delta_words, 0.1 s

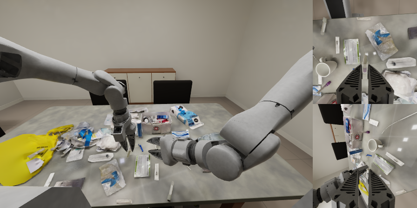R -26 417 382, -59 54 60, 17 81 -56, 36. L -146 505 444, 6 100 1, -100 6 -2, 22. Base. Camera 574, 0 46 89, 100 0 0

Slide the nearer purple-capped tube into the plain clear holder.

R right 4 down 4 near 4 tipnear 5 cw 4 tipleft 2 open 2 L left 12 down 17 near 2 tipaway 4 cw 1 tipleft 3 close 10 B500500500
